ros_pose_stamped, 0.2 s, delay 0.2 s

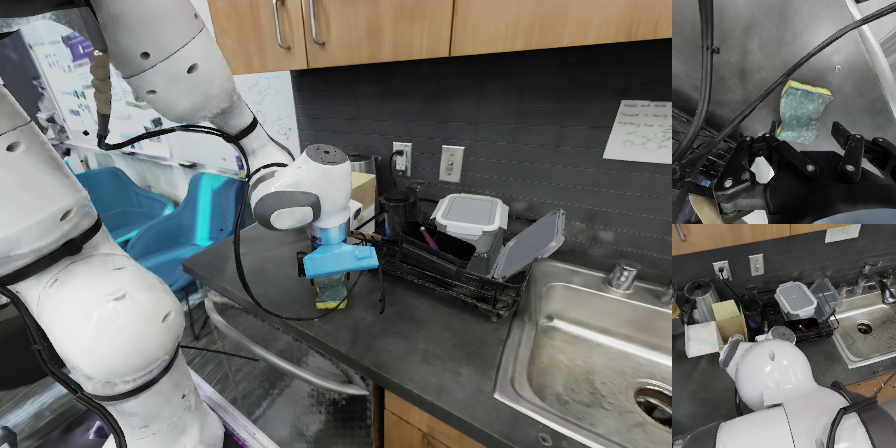R 396 -31 51, 19 21 -96, -70 71 2, 82. Camera -64 -407 504, 71 53 -45, 57 -82 -7
pose: {position: {x: 0.3964, y: -0.0315, z: 0.0513}, orientation: {x: -0.374, y: 0.916, z: 0.061, w: 0.129}}
gripper: {position: 0.0823}

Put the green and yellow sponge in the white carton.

pose: {position: {x: 0.4023, y: -0.0278, z: 0.0262}, orientation: {x: -0.390, y: 0.909, z: 0.060, w: 0.132}}
gripper: {position: 0.0816}
